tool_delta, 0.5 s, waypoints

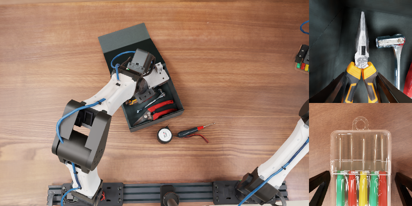R 613 919 457, 13 92 38, 93 1 -37, 92. L -23 906 329, 20 96 21, 51 9 -86, 43. Camera 935, 1 96 29, 100 -1 0

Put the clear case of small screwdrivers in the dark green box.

R500500500500500500501 L498501501500500500515
